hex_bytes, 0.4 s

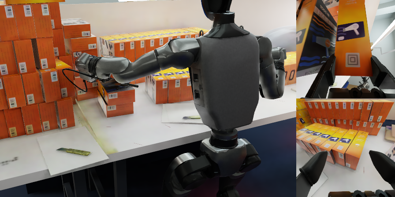R 398 353 1244, -67 28 69, 73 6 68, 82. L -137 351 1096, 39 23 89, 25 -96 14, 48. Camera 538, 0 40 92, 100 0 0

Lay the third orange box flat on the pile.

8008008008008008000008057818128078177D2EC3
